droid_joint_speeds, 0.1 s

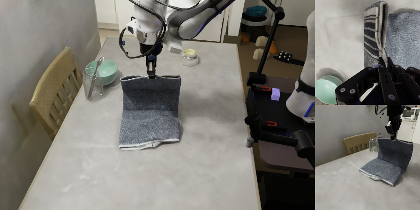R joints 12 19 0 -107 -11 124 12, 612 98 214, 0 -16 -99, -10 98 -16, 9. Camera 482 1018 862, 9 -75 -65, -99 -12 0

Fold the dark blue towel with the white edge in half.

[0.21, 0.17, 0.06, 0.13, -0.08, -0.05, 0.35, 1.00]
